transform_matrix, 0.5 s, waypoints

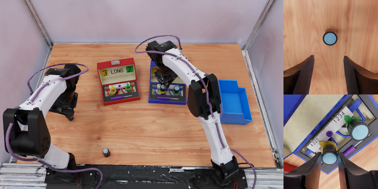R 414 -90 77, 20 -28 -94, -76 -65 3, 29. L 252 333 102, 0 43 -90, 100 1 0, 50. Camera -184 -10 942, 53 3 -85, 3 -100 -2
right matrix: 0.619 -0.759 0.200 0.414 -0.707 -0.650 -0.277 -0.090 0.341 0.030 -0.940 0.077; gripper: 0.029
left matrix: -0.008 1.000 -0.004 0.252 0.902 0.009 0.431 0.333 0.431 0.000 -0.902 0.102; gripper: 0.050

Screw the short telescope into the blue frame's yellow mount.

right matrix: 0.621 -0.759 0.197 0.413 -0.707 -0.650 -0.278 -0.090 0.339 0.033 -0.940 0.076; gripper: 0.056
left matrix: -0.007 1.000 -0.006 0.252 0.902 0.009 0.432 0.333 0.432 -0.002 -0.902 0.102
